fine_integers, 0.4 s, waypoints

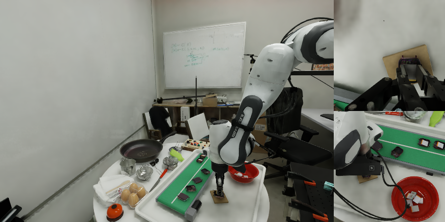R 497 60 42, -3 -1 -100, -27 96 0, 21. Camera 331 745 604, 53 -81 -24, -84 -54 -4
49745,6021,4174,4158,-30774,131,2087

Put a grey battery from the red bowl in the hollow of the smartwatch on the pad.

49691,5969,4105,4166,-30778,131,5584
